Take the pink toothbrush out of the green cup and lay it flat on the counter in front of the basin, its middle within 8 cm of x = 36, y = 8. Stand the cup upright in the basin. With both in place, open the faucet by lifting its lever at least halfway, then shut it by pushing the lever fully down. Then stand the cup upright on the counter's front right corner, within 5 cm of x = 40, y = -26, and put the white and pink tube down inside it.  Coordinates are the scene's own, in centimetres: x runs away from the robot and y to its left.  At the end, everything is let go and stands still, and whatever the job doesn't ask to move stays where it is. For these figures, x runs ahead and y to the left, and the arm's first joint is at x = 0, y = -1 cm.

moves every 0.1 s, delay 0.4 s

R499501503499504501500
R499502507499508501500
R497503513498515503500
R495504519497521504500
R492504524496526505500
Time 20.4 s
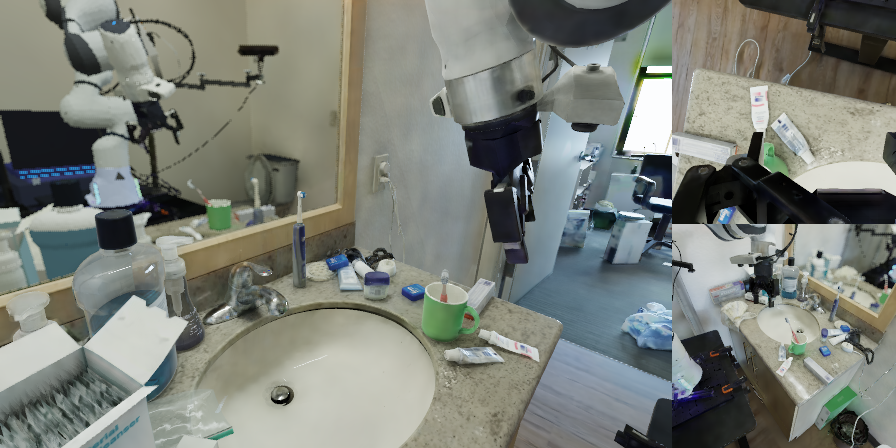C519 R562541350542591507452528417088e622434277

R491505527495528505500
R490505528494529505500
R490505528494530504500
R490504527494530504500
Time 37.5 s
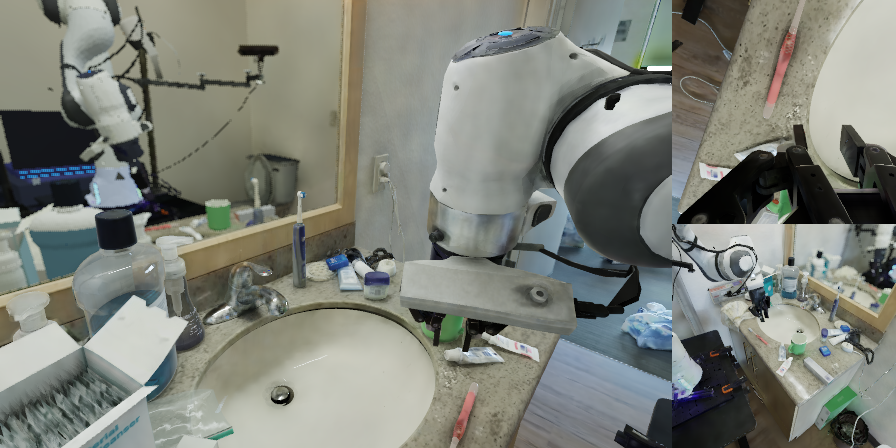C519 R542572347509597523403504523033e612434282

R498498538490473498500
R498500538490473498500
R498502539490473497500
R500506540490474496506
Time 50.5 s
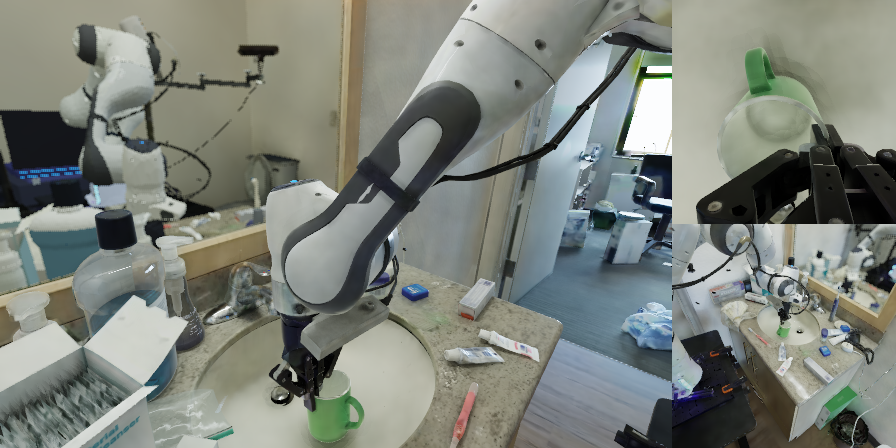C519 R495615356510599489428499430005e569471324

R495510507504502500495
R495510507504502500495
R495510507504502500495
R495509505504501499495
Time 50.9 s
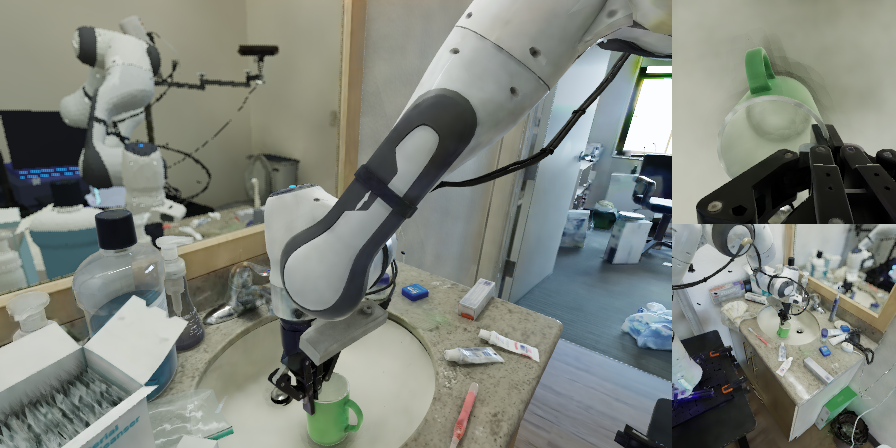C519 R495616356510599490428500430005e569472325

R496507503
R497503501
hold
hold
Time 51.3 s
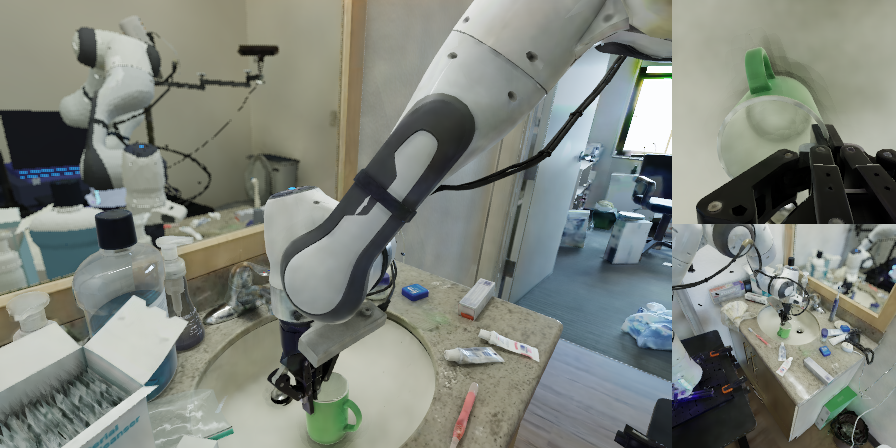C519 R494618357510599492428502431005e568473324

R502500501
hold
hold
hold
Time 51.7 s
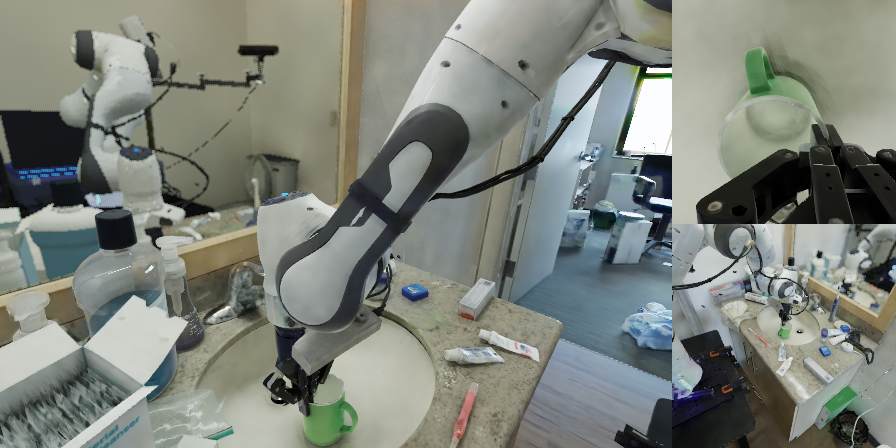C519 R493619357510599494427503431005e566474324

R501500499499500500535
R501500499499500500535
R501500499499500500533
R501500499499500500524
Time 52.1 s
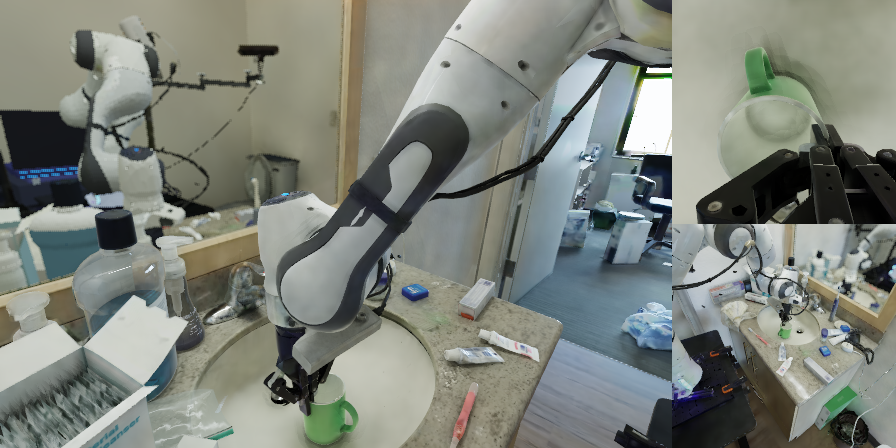C519 R493619358510599494427503431006e566474324

R501499499499500501514
hold
hold
R500499498
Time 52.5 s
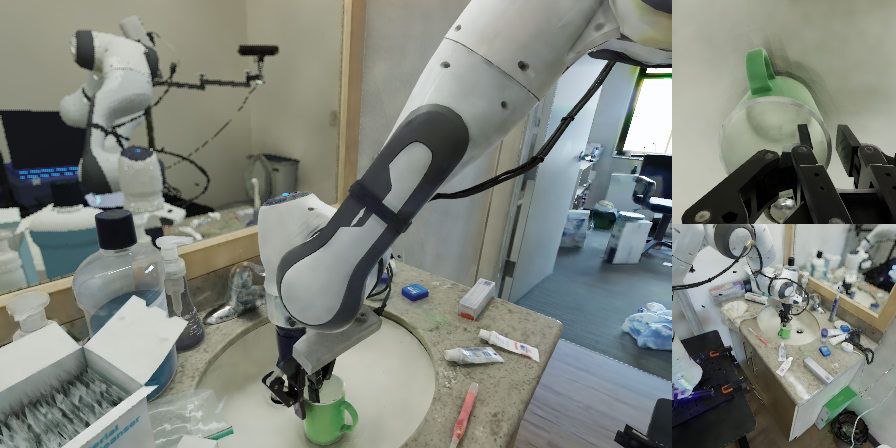C519 R493619358510599494427503431038e567474324

R500499497
R500500498
hold
hold
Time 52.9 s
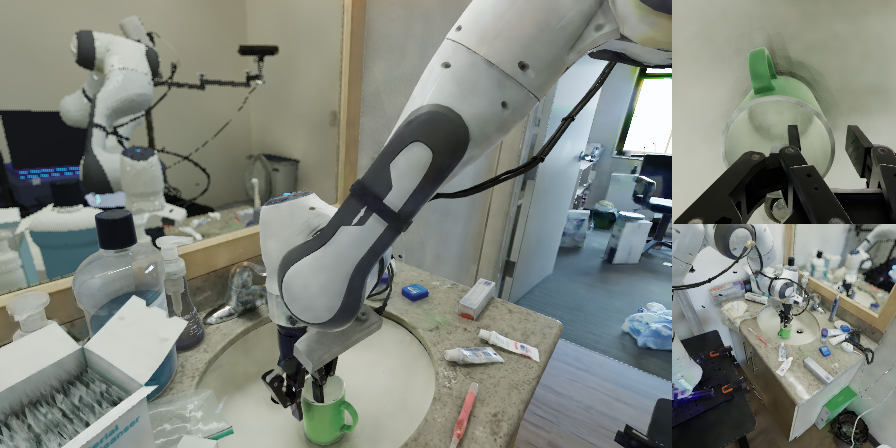C519 R493619358510599493427503432040e567474324

hold
R500482500
R498464501
R498442502
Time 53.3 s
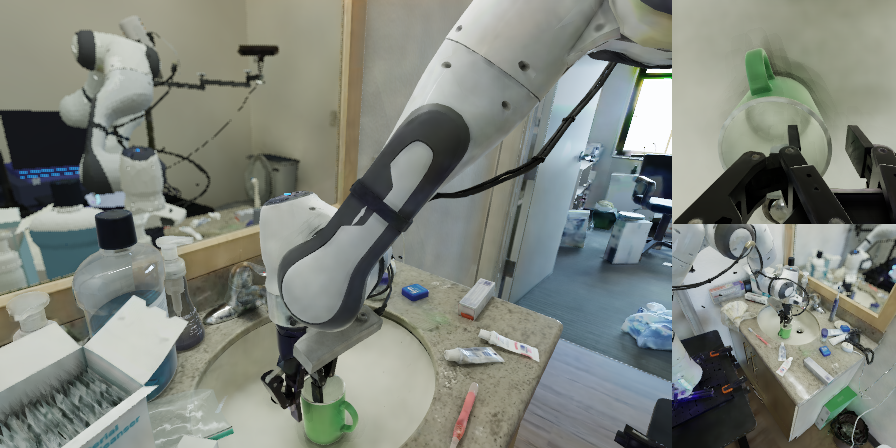C519 R493619358510599493427502432040e567474324

R500425502
R503415502
R504413501500500498500
R503415504502500500500
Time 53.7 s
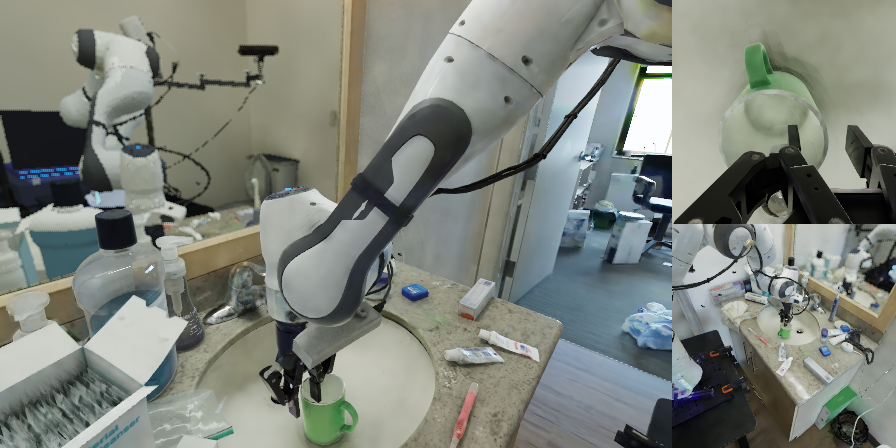C519 R491614359508599493427501431040e569471323

R501419508503499501500
R494429517507499506509
R488438526510499510509
R484458532513499513515
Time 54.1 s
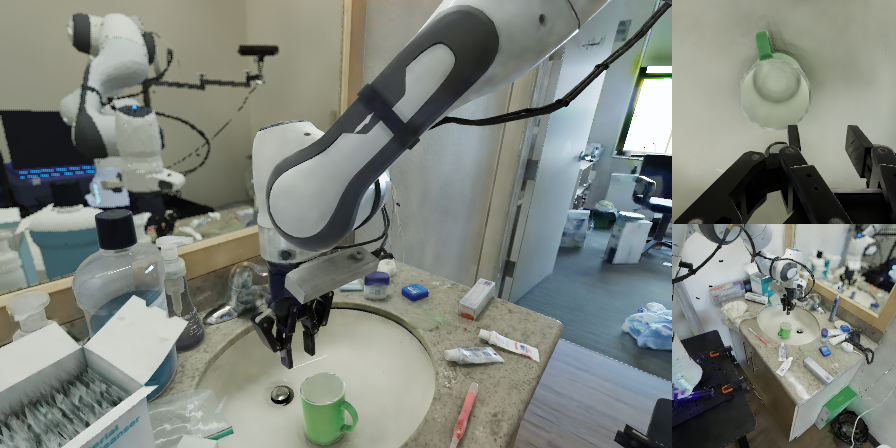C519 R488587362506600496428501431040e576460318

R481475537515498515507
R488490528512498511506
R487500529511498510506
R485503531512498510506
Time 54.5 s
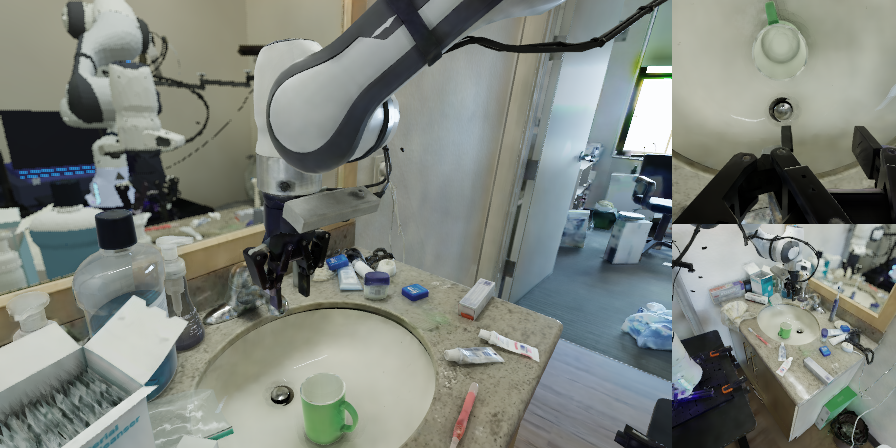C519 R483569369496600504428500431050e581454315

R486503527510499508505
R486510524508500506500
R485514520505500504500
R485515518504501503500
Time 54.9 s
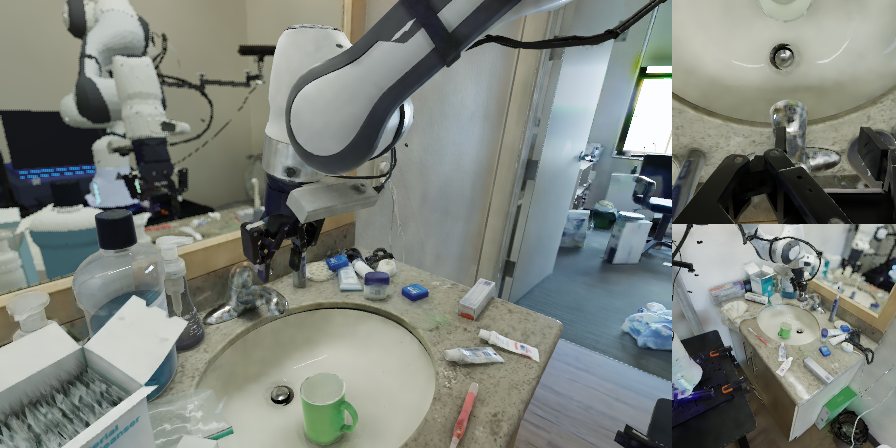C519 R478567378482597515430499429063e582453315

R485512516504501502500
R485511515503501501500
R486509514503502501500
R487508512502502500500
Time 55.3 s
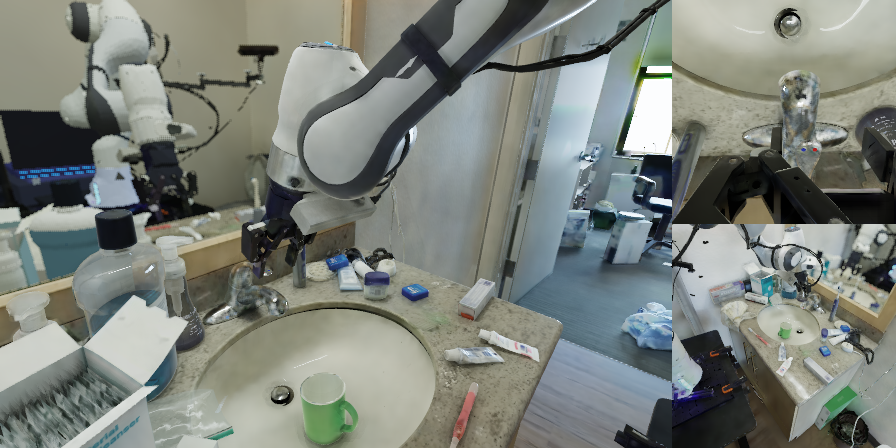C519 R475571383476595520431498427063e581455317

R488508511502502500500
R488508511
R488508511
R489507511502502500500
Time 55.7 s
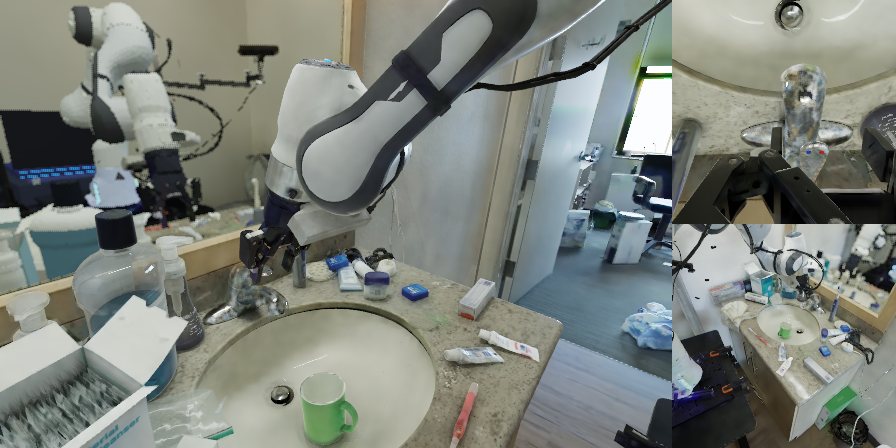C519 R474573385475594521431498427063e579457319

R489506510502502500500
R491504508502502500500
R492502507503502499500
R492501507503502499500
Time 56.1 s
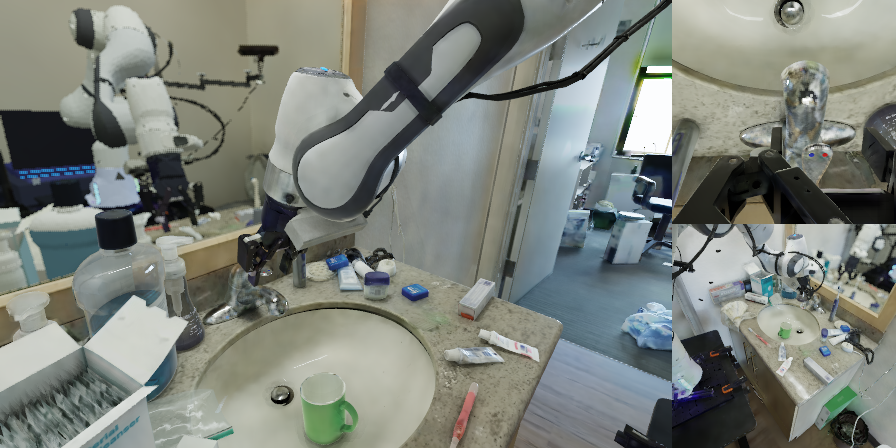C519 R472575387475594521431498427063e578459320

R493500506
R493500506
R494501505
R496501503
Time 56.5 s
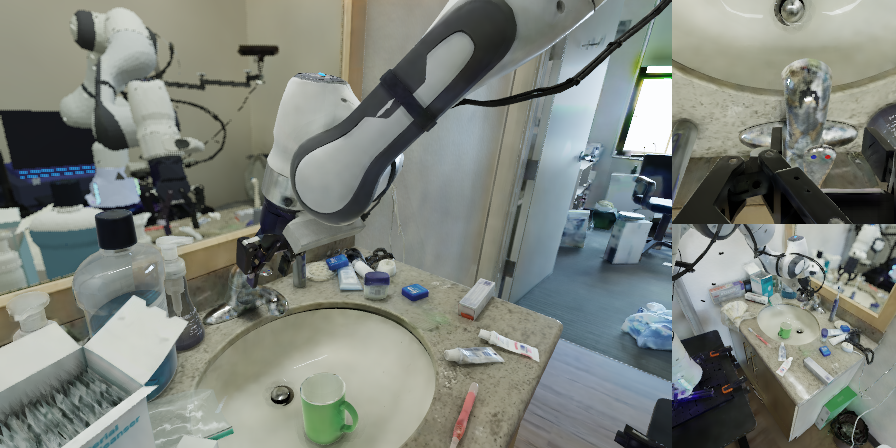C519 R472576387475594521431498427063e577460320

R499501502
hold
R502500500
R502499500
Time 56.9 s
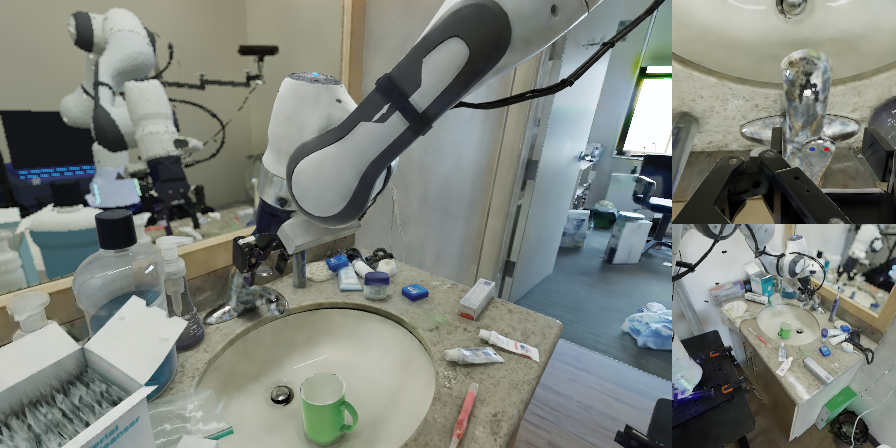C519 R470576388475594524430500428063e576461320

R502499499
R502499499
R502499498
R501499498
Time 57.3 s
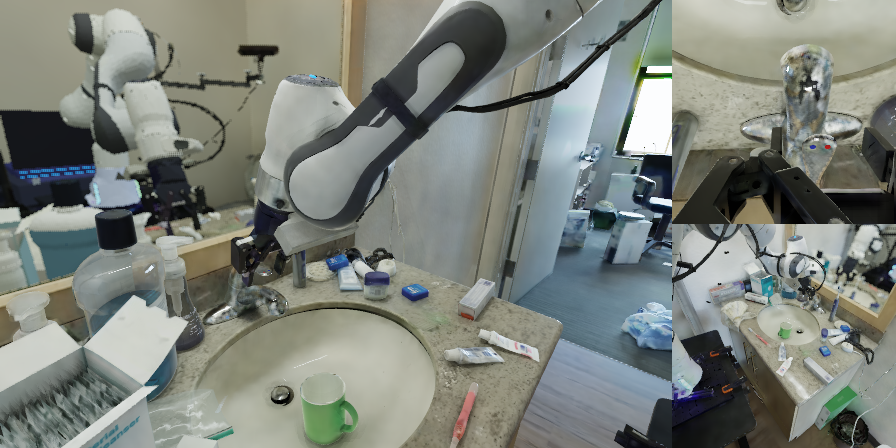C519 R470576389475594524430500429063e575462320

hold
hold
hold
hold
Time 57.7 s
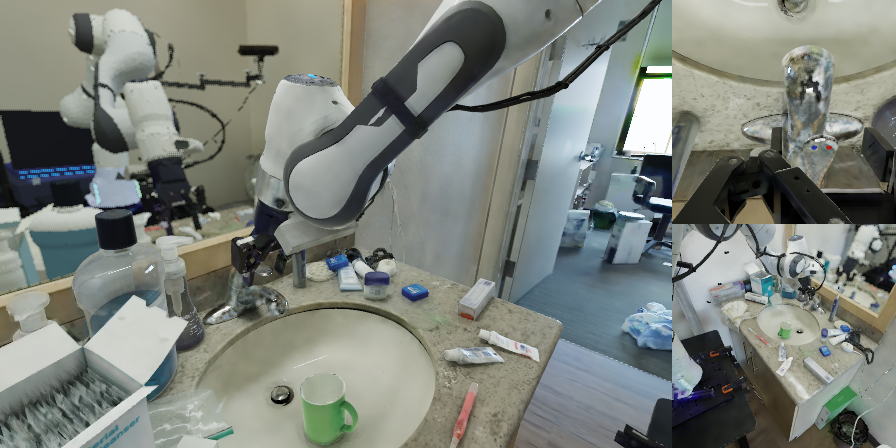C519 R470576389476594524430500429063e575462320

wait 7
R502501501499499500475
R503501502499499500475
R502501502499499500460
R502501502500499500465
R501501501500499501475
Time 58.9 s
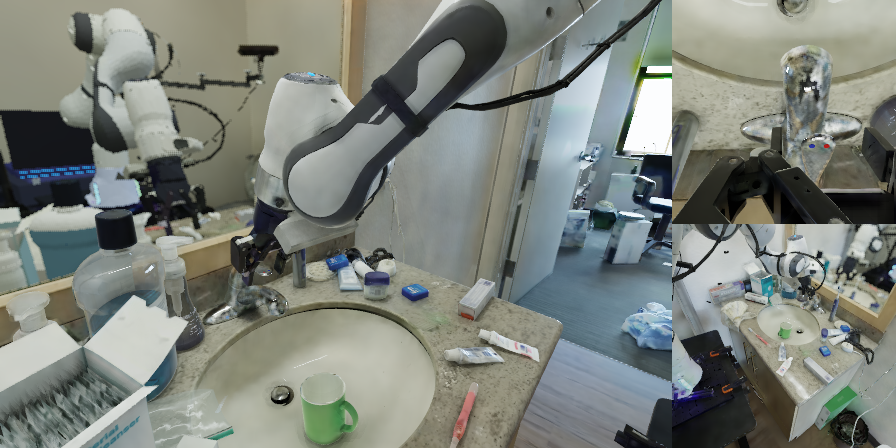C519 R470576389476594524430500429060e575462320

R501501501500499501485
R499501499500499501490
R499501499500499501490
R499501499500499501490
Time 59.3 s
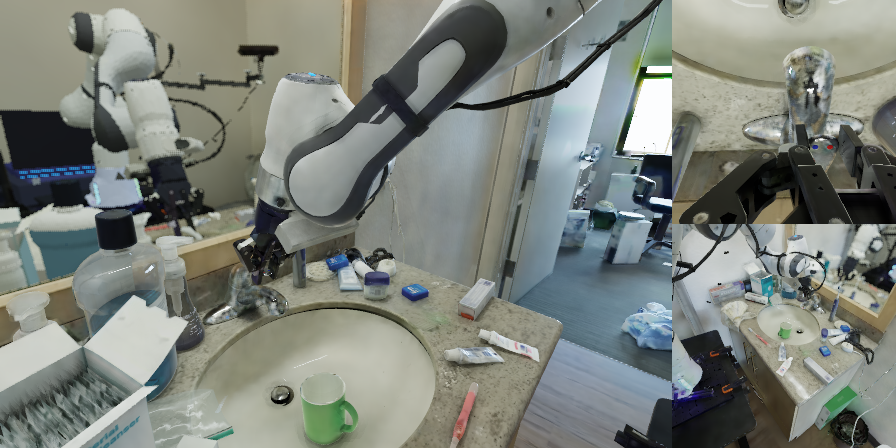C519 R471576389476594524430500429025e575462320

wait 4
R498498500498499499490
R497495501497499498490
R495490503495499496490
R493486505493499494490
R491482507491499492490
R489480509491499492490
R488479510491499492490
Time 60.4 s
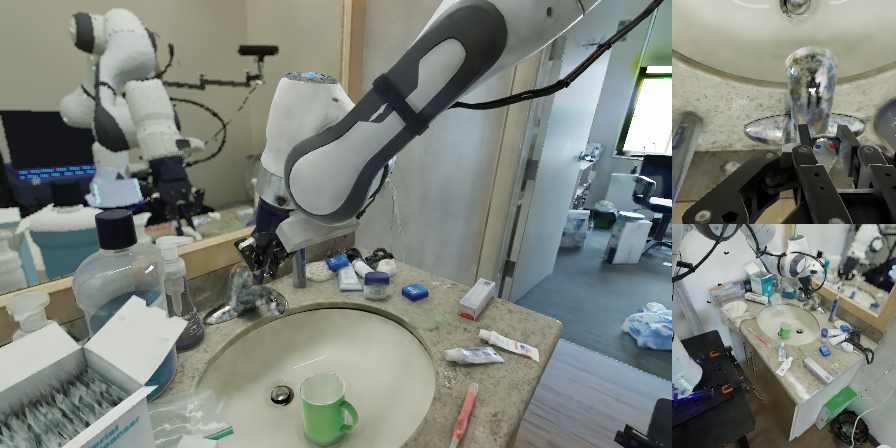C519 R470575390478595522430500429025e575462321

R487479511492499493490
R487481512494499495490
R487482512496499497490
R488485510497500499490
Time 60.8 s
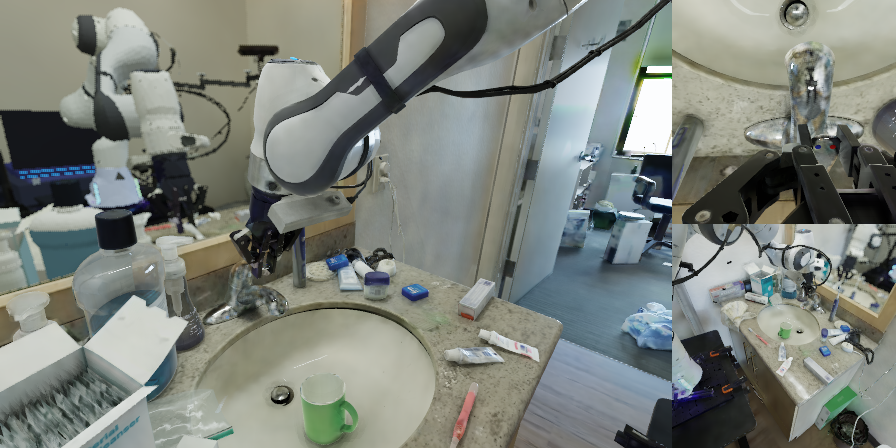C519 R470573390485598515430500429025e574465323

R489487509
R490489508
R491490508
R491490507
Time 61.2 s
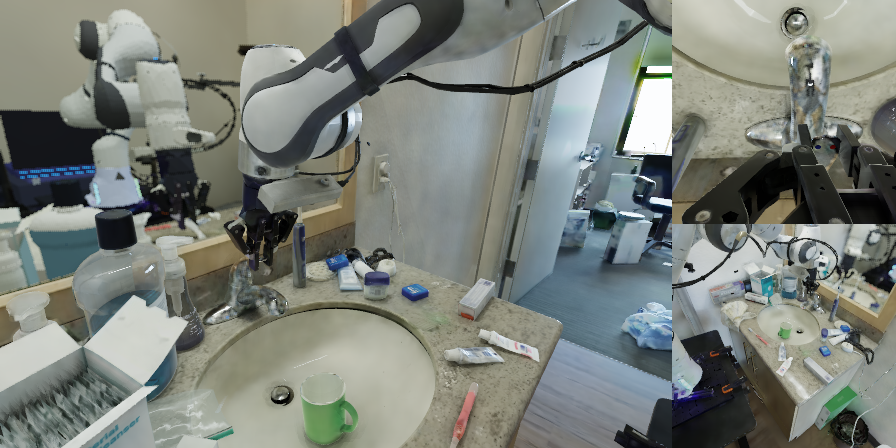C519 R468570392491599510430501429025e572468324

R491490507
R491491507
R493493505
R495496503
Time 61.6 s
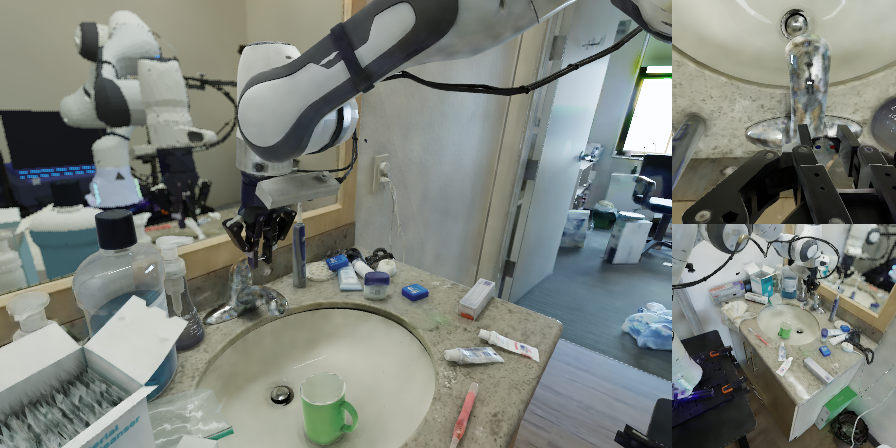C519 R468570392491599509430500429025e571469325

R497499501
hold
hold
hold
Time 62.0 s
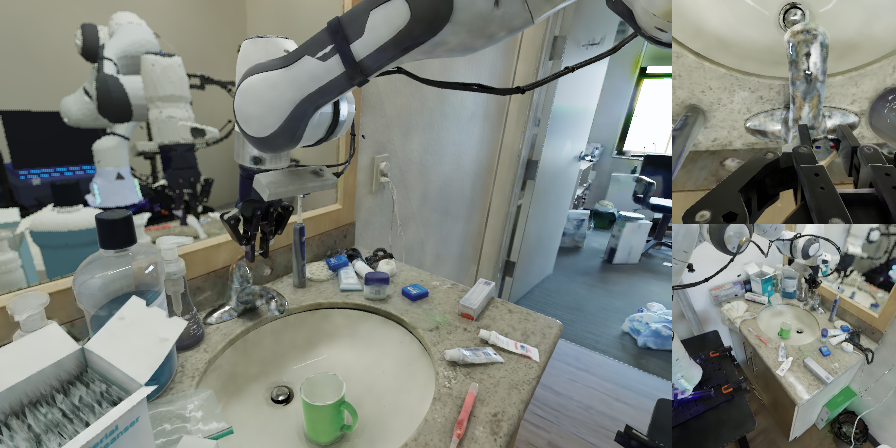C519 R466568394490599509430499429025e571470325

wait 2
R502504497502499501490
R504507495503499503490
R507511492505499505490
R509515490507500507490
R511519488508500507490
R513523486509500507490
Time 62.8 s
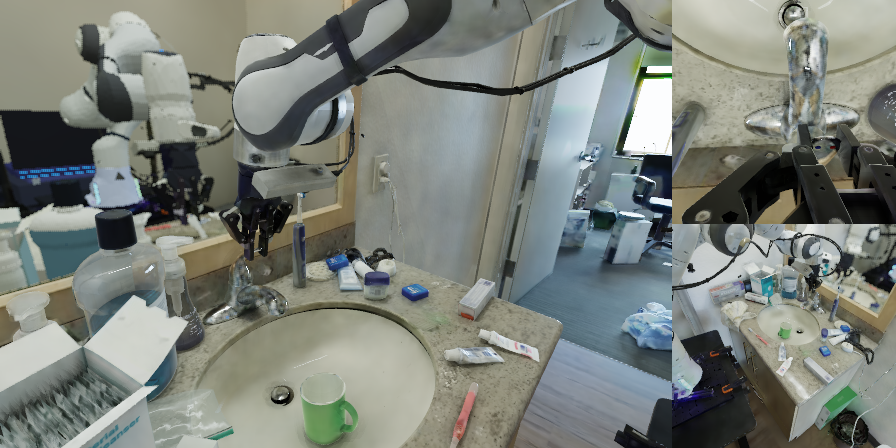C519 R466567394490599509430499429025e571469325

R514526486509500507490
R514528485508501507490
R514530485507501505490
R515532485505501504490
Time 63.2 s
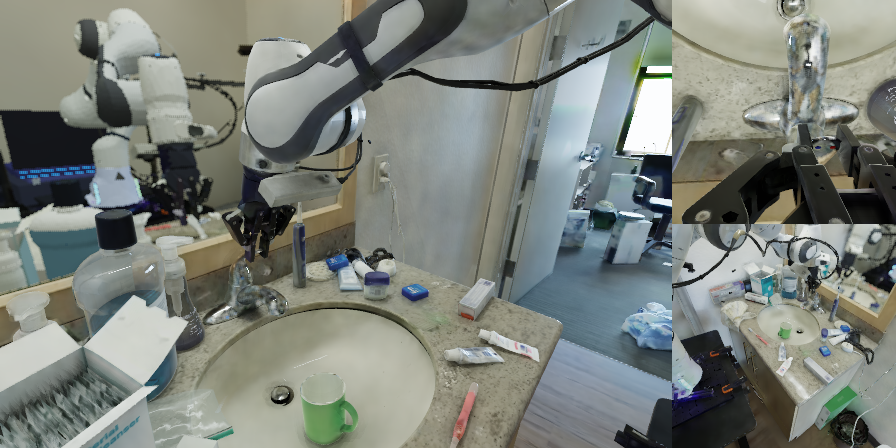C519 R467568393482597516431499428025e574465323

R515534484503501501490
R515535484
R514534485
R513533486
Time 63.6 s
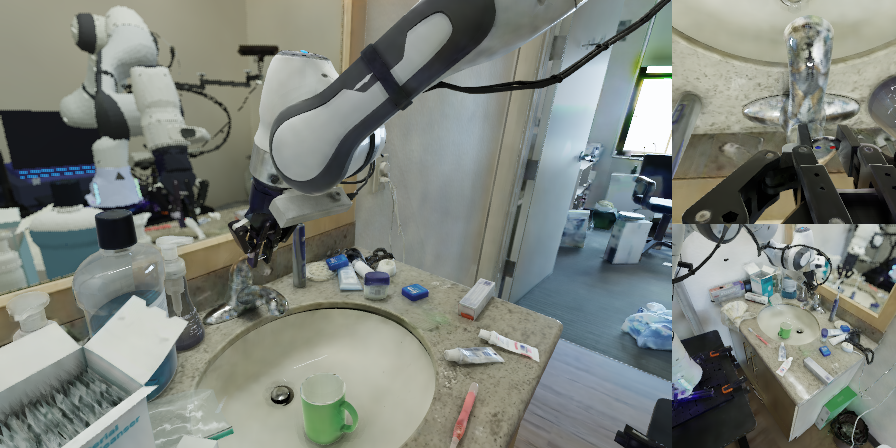C519 R468570392474594523431499428025e576462321

R512532487
R511531487
R511532487
R511533487
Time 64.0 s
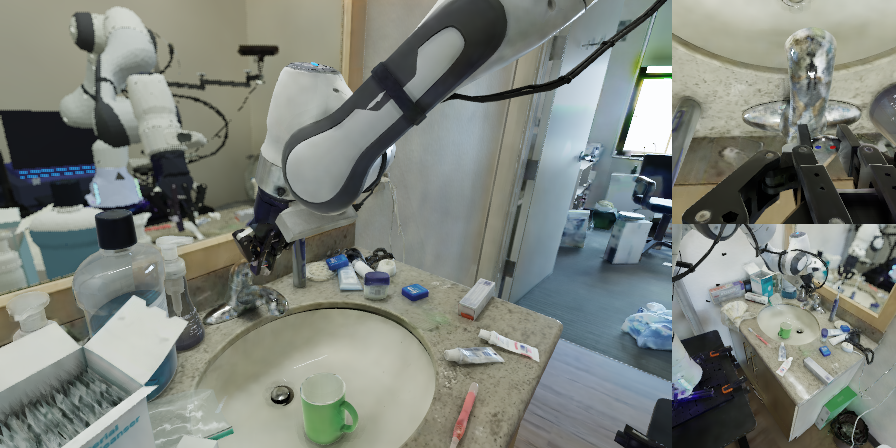C519 R469573391474594524431499428025e576461320

R511533488
R510530489
R509527490
R509527490
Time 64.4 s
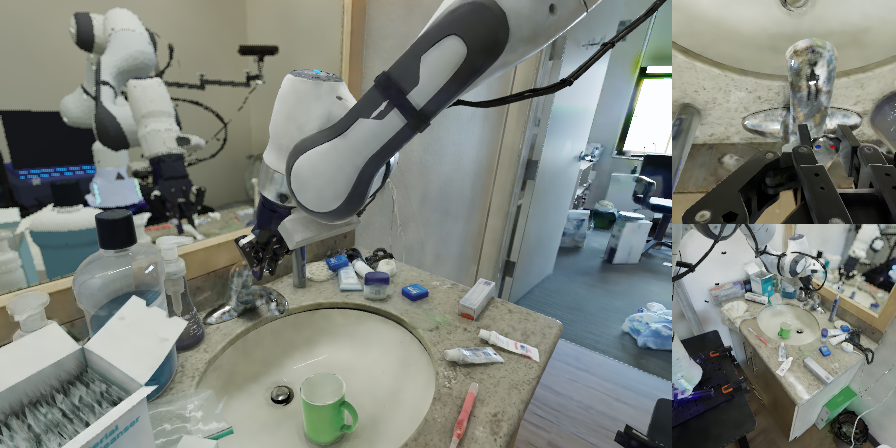C519 R470575390474594524431499428025e576461320

R509527490
R509527490
R509527490
R509527490
R509527490
R506520492499501499515
R504512494499501499514
R502507497499501499530
R500499500499502499521
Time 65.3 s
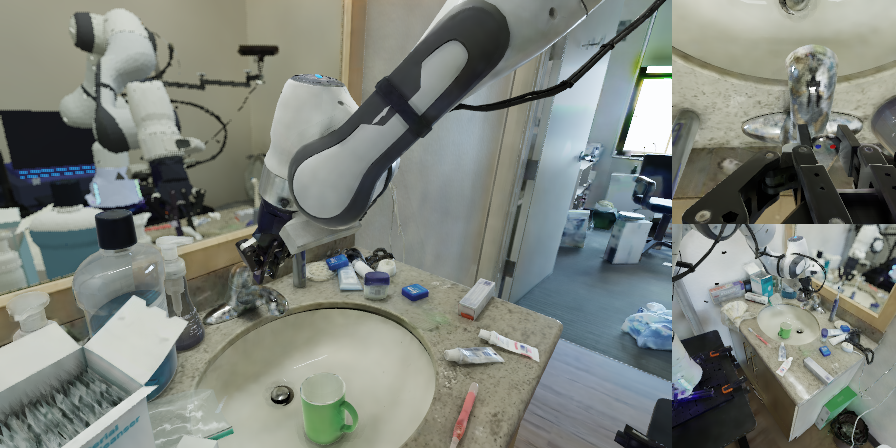C519 R470576390474594524431500428025e576461320

R512495491499502499513
R525495479499502498500
R531498475498502497500
R540496466498502497500
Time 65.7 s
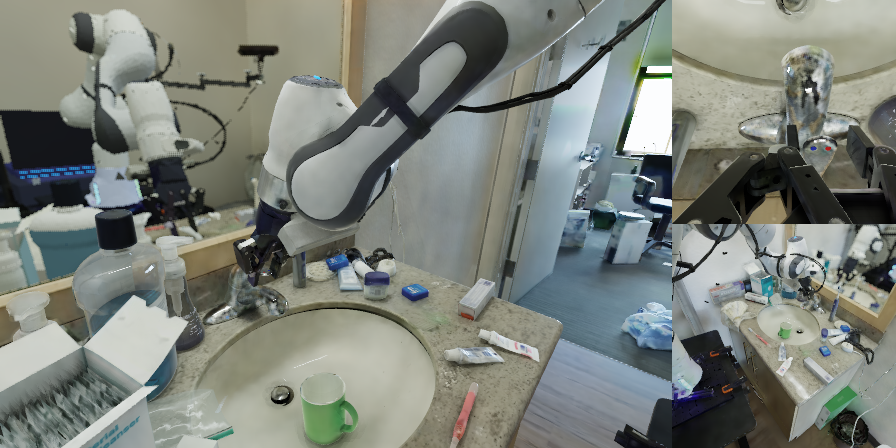C519 R469575389473593524431499427053e576461320

R546495460498503497500
R551494455498503497500
R545496463498503497500
R546503461496503494500
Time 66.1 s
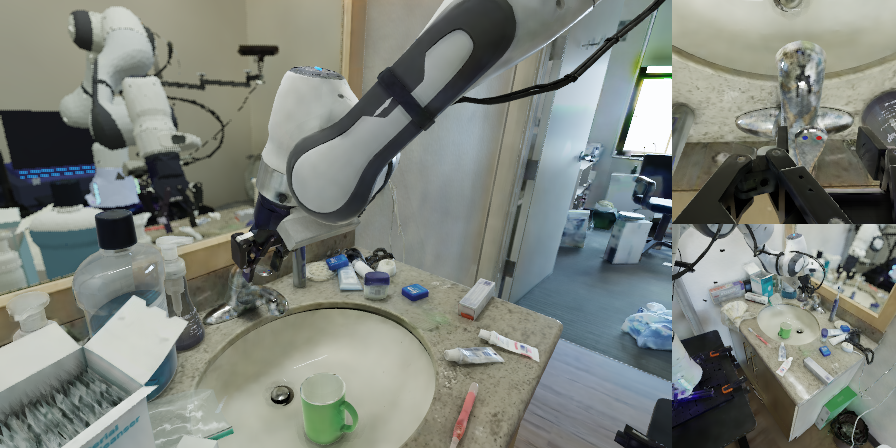C519 R470573386473593524432499427055e577458318

R546510459494503492500
R547516456492504490500
R542528458488505486495
R537537462486505483495
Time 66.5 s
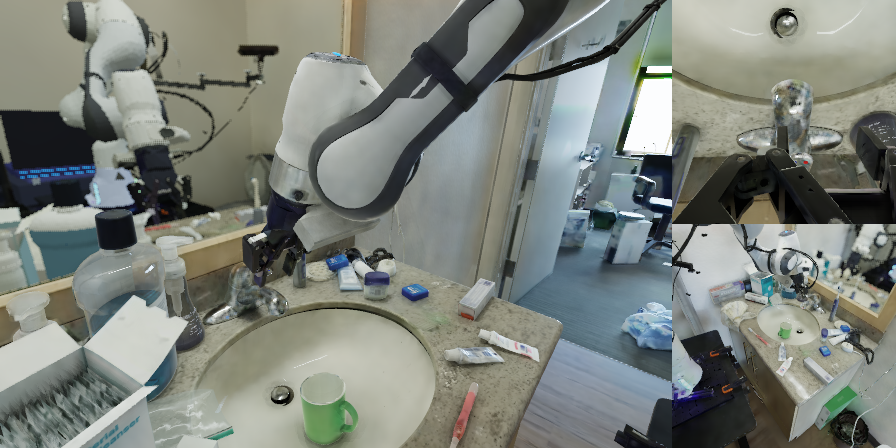C519 R478570378475594522432499427055e582452314

R529532473488504486500
R520538480488504485500
R514545485487503484500
R510542489488503486500
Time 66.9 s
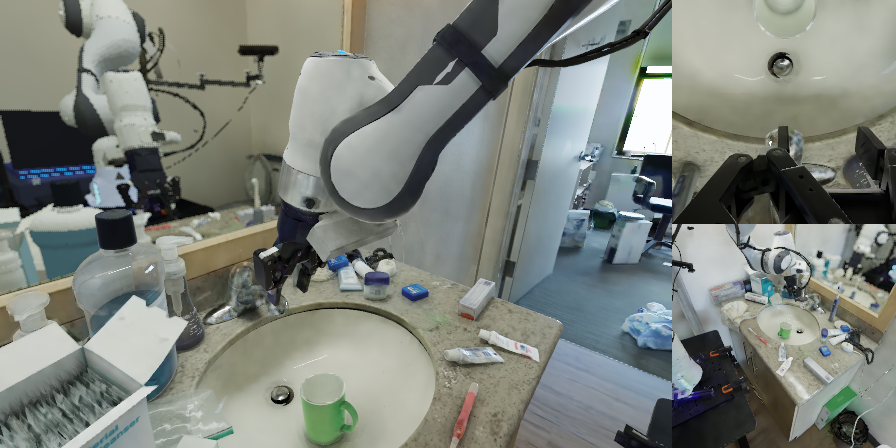C519 R486575367485598514430500428050e583450312

R508548490489502487500
R508549491490501489500
R509546491492501490500
R509542492494501492500
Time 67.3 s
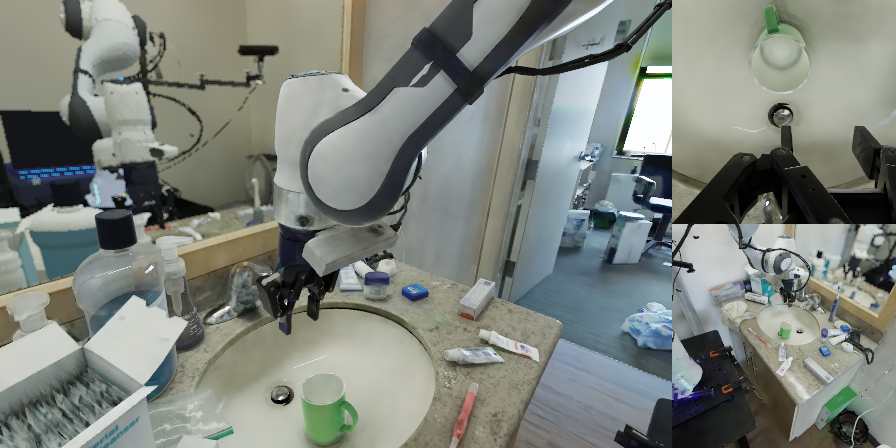C519 R489585362499600502428501430050e579455315

R510536493495501494500
R511531494497501495500
R512524495497501495500
R512520496498501496500
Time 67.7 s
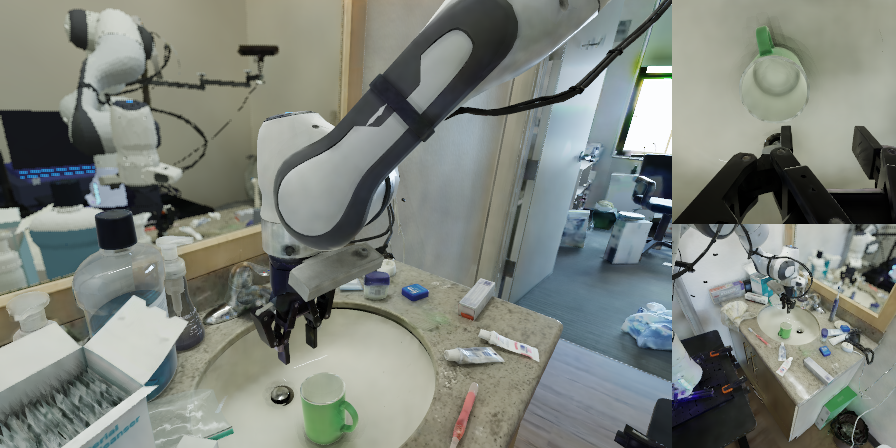C519 R489596360505600496428501431050e574462319

R512518497499501496500
R513517497499500497500
R513516497500500497500
R512516498
